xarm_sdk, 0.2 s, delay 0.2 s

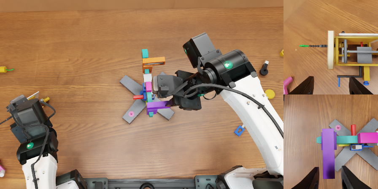R 240 -49 254, -3 50 -87, 100 5 -1, 28. L 210 409 148, 39 65 -65, 66 -69 -30, 43. Camera 21 36 913, 34 -1 -94, -2 -100 0
right.set_servo_cartesian([240.2, -48.8, 253.9, -179.6, -29.9, 92.8])
right.set_gripper_position(246)
left.set_servo_cartesian([210.3, 409.3, 148.3, -155.3, -44.0, 25.9])
left.set_gripper_position(375)

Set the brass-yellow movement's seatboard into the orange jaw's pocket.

right.set_servo_cartesian([240.2, -48.8, 254.1, -179.6, -30.0, 92.7])
right.set_gripper_position(243)
left.set_servo_cartesian([217.3, 422.3, 135.9, -155.5, -43.7, 26.1])
